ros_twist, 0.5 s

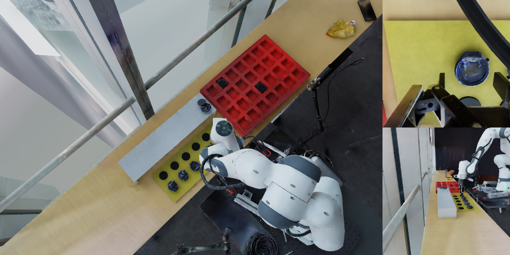R 487 46 36, 2 -2 -100, -1 100 -2, 66. Camera 341 362 1466, 20 -19 -96, -67 -74 1

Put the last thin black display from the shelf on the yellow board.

twist: {linear: {x: 0.124, y: -0.055, z: 0.111}, angular: {x: 0.01, y: 0.00, z: -0.12}}
gripper: {position: 0.066}
